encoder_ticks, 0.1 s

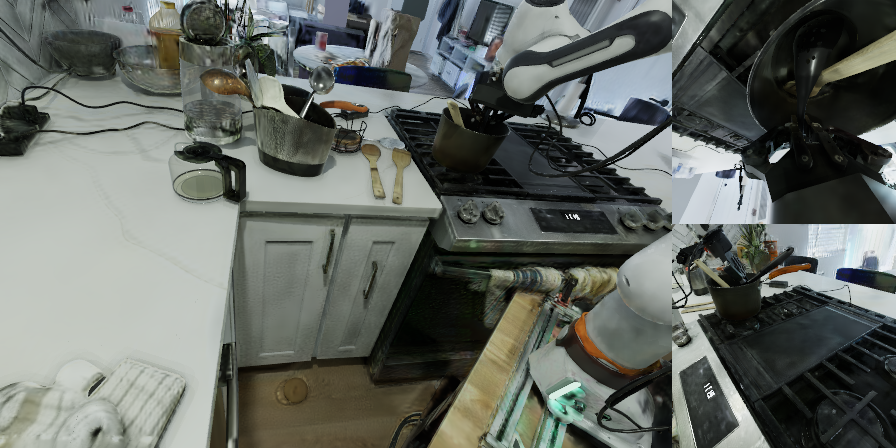R joints -27 -6 -8 -129 -29 141 59, 461 -378 145, 13 -46 -88, 96 27 0, 12. Camera 225 620 447, 43 -65 -63, -74 -65 16
1740,1978,1960,585,1714,3653,2722,12

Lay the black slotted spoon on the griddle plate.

1744,1970,1955,574,1719,3655,2720,0
